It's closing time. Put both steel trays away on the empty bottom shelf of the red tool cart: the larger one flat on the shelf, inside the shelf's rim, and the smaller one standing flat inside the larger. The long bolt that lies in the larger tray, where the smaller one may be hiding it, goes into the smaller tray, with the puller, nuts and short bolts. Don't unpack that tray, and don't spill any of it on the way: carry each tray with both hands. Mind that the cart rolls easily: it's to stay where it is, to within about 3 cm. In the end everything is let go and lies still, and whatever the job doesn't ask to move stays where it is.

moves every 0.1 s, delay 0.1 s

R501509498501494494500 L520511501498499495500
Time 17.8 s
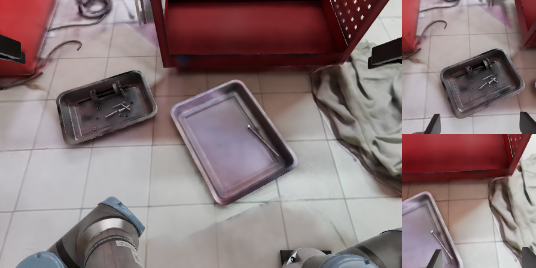C564 R587591328500588548600501499088 L408591332500588548600499500088

R501518496501487489500 L539523502495498489500
R502527493501481482494 L560535503492496484493
R502533492501476478494 L573544503489495481493
R503538491500473475491 L583549503486494481489
R503540490499472473490 L589553503484493481489
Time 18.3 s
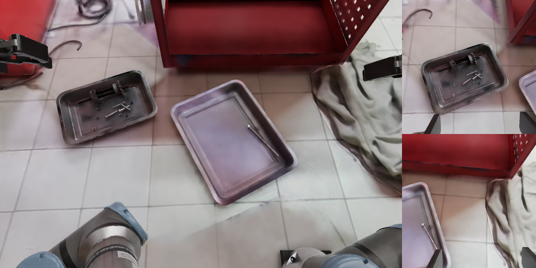C564 R588598326505587549598486515085 L423600333511590542599486504081

R504542490498471472491 L593555503482492484491
R504543489497470471494 L595556502481492485492
R504544489496470471492 L596557502480491488491
R504544489495470470494 L596557502480491491492
R504544489493470470492 L596557502480491494492
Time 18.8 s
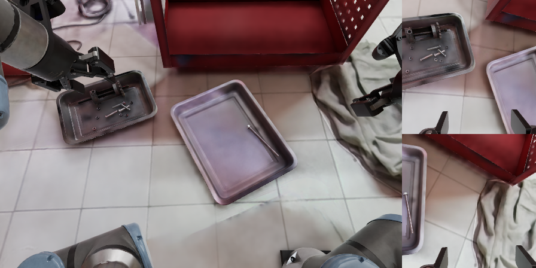C564 R589609324515586550583462541077 L448615334522594527595473515072

R504544489492470470493 L596557502480490496492
R504544489490470470492 L596557502481490499492
R504544489489470470493 L596557502482490501492
R504544489487471470491 L596556503483489504491
R504544489486471471494 L596556503485489506492
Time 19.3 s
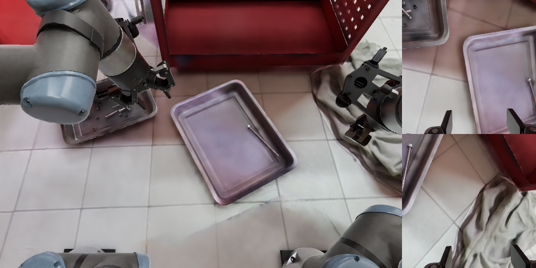C564 R590622320526584548551446567068 L477632334524597510592474530063

R504544488485471471492 L596556503487489507491
R504544488484472471493 L596556504488489508492
R504544488482472472492 L596556504491488509492
R504544488481472472494 L596557504492488510492
R504544488479472473491 L595557504495488511492
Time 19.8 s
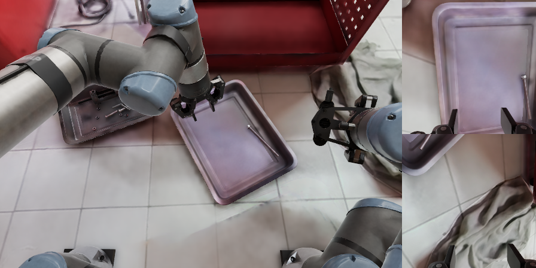C564 R591636317537582544512449585061 L505648335516599498589486543052

R504544489478472473493 L595557504497488511492
R504543489477473475492 L594556504499488511492
R504542489476474476493 L592555504501488510492
R504541489476475478492 L589553504502488509492
R503540489476476479494 L586551504504489508493
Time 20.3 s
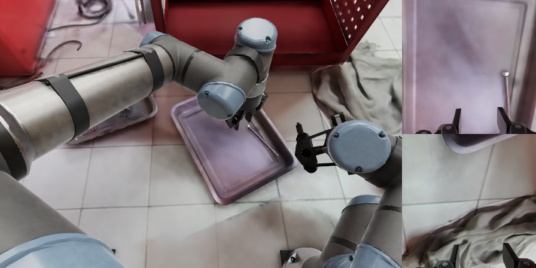C564 R592650313548580536472475593051 L536667336504600497583498556041

R502530491481482485500 L564538503503492505500
R501520494487488490500 L543526502502494503500
R501511497493493494500 L524515501501497502500
R500506498496497497500 L512508501
R500503499 L506504501
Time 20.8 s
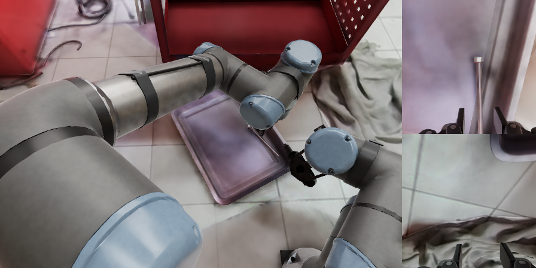C564 R593657311553579531457493590047 L551676337500600499579500561037

L503502500
hold
hold
hold
hold
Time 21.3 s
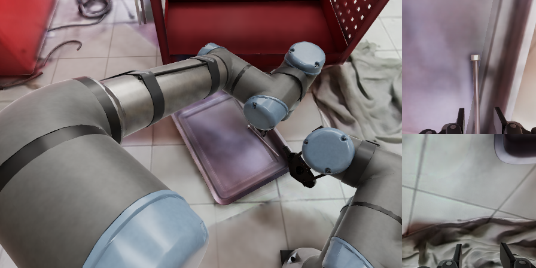C564 R592657311554579530456495590047 L552676337499600499579501562037

hold
L500510500
L500521499
L501536498501500499494
L501547497500500499494
L501547497500500500490
L501544497500500500490
L501532498500500500492
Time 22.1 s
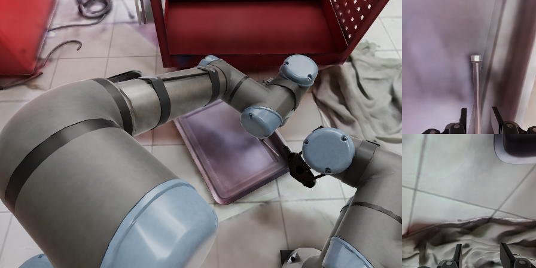C564 R593657311554579530456495590047 L552686336500600500579500562031

L500522498500500500493
L500512499500500500473
L500505499500500500473
L500502499500500500476
L500501499500500500477
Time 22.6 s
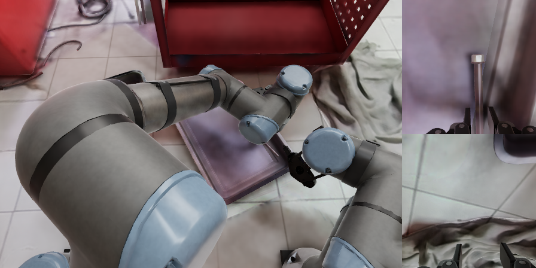C564 R593657311554579530456495590047 L553692336500600500579500562008

L500501499500500500492
L500501499500500500492
L499489499500500500492
L499477499
L499456499
L500437501
L484430504500495500492
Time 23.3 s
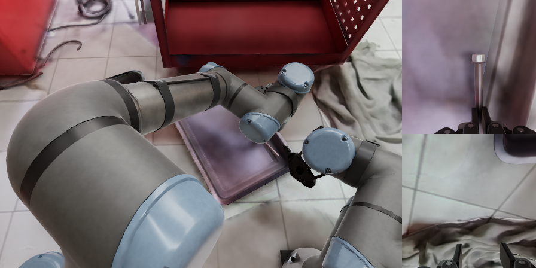C564 R593657311554579530456495590047 L552688336500600500579501561008

L468429506500490500492
L442446509500483500492
L422463512501477499492
L407479513500473500492
L399489514500470500492
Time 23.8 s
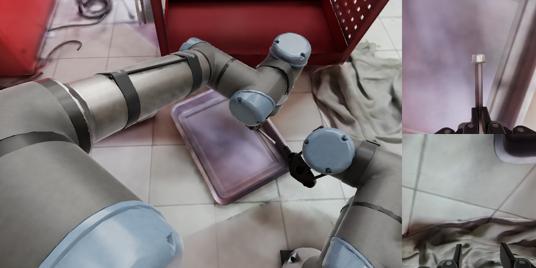C564 R593657311554579530456495590047 L538670338500600500569501573008

L395494515500469500492
L393497515501468500492
L392498515501468500492
L392498514501468500492
L391498514501468500492
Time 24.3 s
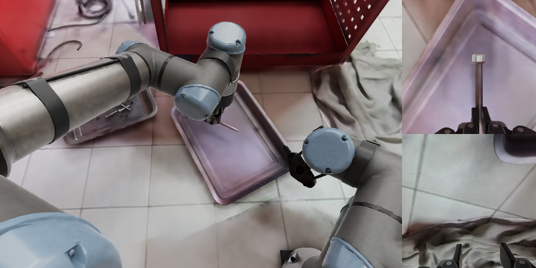C564 R593657311554579530456495590047 L509669343500600500545501589008

L391498514500468499492
L391499514500468499492
L391499515500468499492
L392499515500468500492
L392499515500468500492
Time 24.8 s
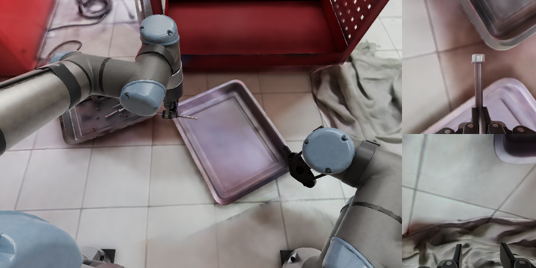C564 R593657311554579530456495590047 L476669348500600499513501599008

L392499514500468500492
L391499514501467500492
L395505513501469500492
L400512513501470500492
L422529510500477500492
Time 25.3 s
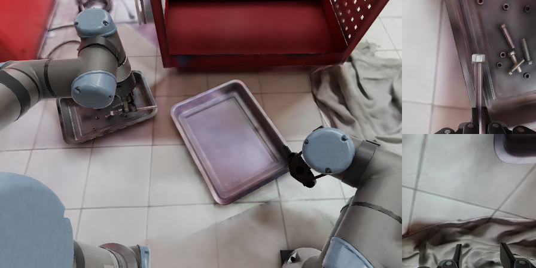C564 R593657311554579530456495590047 L444669353500600500479500598008

L444544507500483500492
L466555504500490500492
L481560502500494500492
L490552501
L495544500
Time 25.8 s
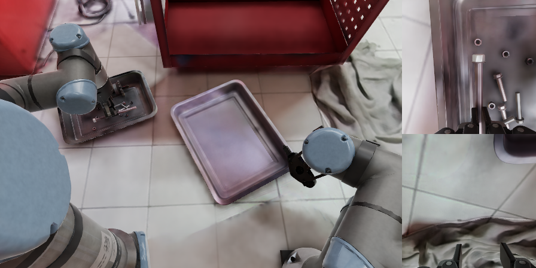C564 R593657311554579530456495590047 L428682356500600500463500593008

L497529500
L499518500
L499510500
L499505500
L499502500
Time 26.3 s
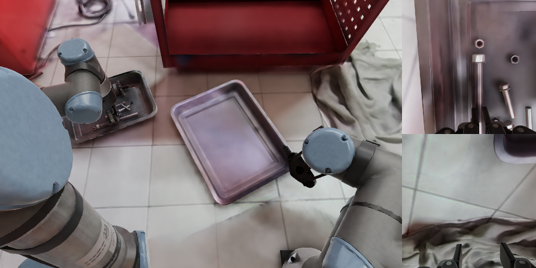C564 R593657311554579530456495590047 L427691356500600500462500593008

hold
hold
hold
L500500500500500500514
L500499500500500500514
L500498500500500500514
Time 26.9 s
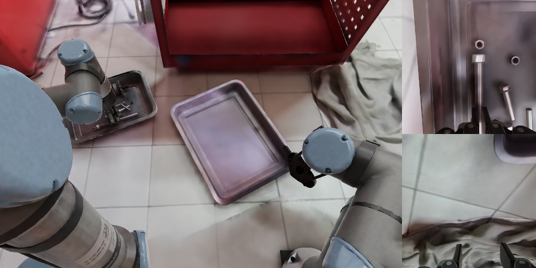C564 R593657311554579530456495590047 L427691356500600500462500593008

L500497500500500500514
L500486500
L500475500
L501455501
R498500500 L502440501
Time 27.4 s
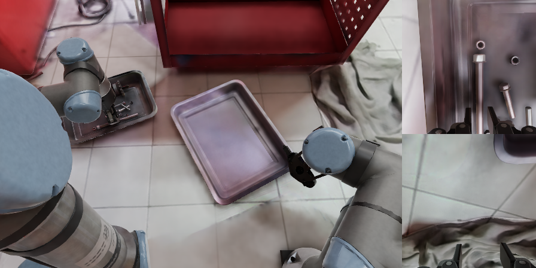C564 R593657311554579530456495590047 L427689356500600499462501593022

R481505494501500499500 L520437506503500494500
R463509488 L538439511505499488500
R441514480502500497500 L561457517508498480509
R425518474502500496500 L578473521510498474509
R415520470503500495500 L589487524511497470513
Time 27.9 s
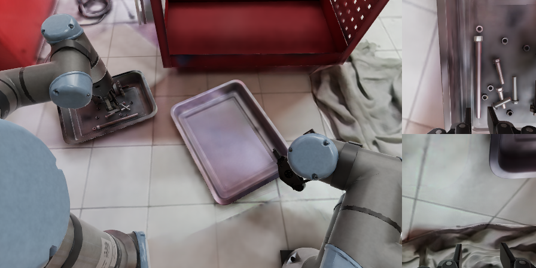C564 R585659309554578531456495590047 L435673358509600503461501592022

R409521467503500495500 L595495525512497468513
R406522466503501495500 L598501525512497467509
R405523465503501495500 L600503525512496467509
R405523466503501495500 L599504525513496468510
R406523466503500495500 L597504524513496468509
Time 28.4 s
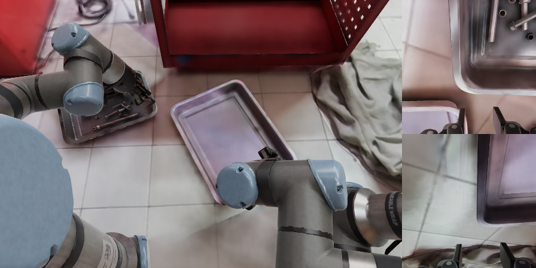C564 R557666300558575533456495590047 L463671365540590515459503591037

R416521470503500495500 L587503521511497472508
R426519473502500496500 L576503518510497475507
R448514481501500497500 L554502511507498482500
R467510487 L535501506504499488500
R482506493 L519500503502500493500
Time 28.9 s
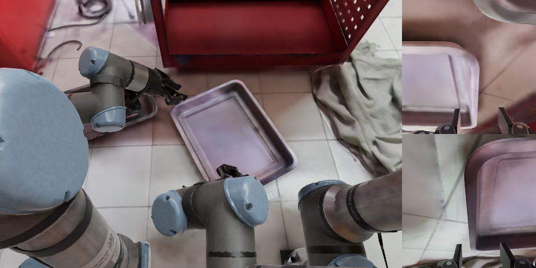C564 R533671292562571534456495590047 L487673371562574527456505590047

R491503497 L510500501501500497500
R496501498 L505500500
R498500499 L503500500
hold
hold
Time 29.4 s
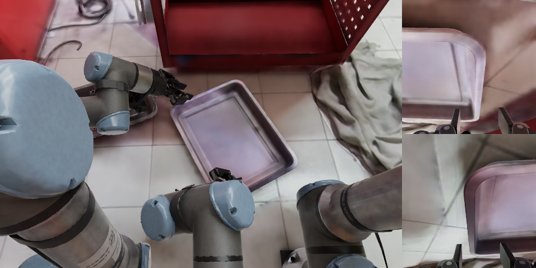C564 R530672291562571534456495590047 L491673372565571528456505590047

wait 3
R501511500 L499510499
R501521499 L500520498
R501536499 L500534498500500500495
R501547498 L500544497500500500495
R501548498501500500490 L500545497500500500490
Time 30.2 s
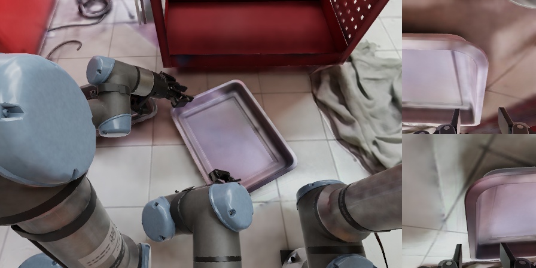C564 R530678291562571534456495590047 L491678371565571528456505590047

R501545499501500500490 L500544498500500500490
R501533499500500500487 L500532498500500500492
R501522500 L500522499500500500492
R501512500500500500460 L500511500500500500463
R501505500500500500464 L500504500500500500463
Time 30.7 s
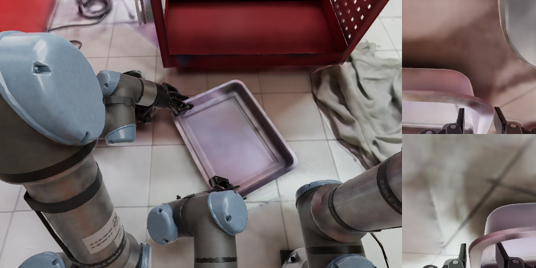C564 R530688290562571534456495590036 L491688371565571527456505590036

R501502500500500500465 L500501500500500500466
R501501500500500500466 L500500500500500500467
R500500500500500500475 L500500500500500500483
R500500501500500500483 L500500500500500500483
R500500501500500500483 L500500500500500500483
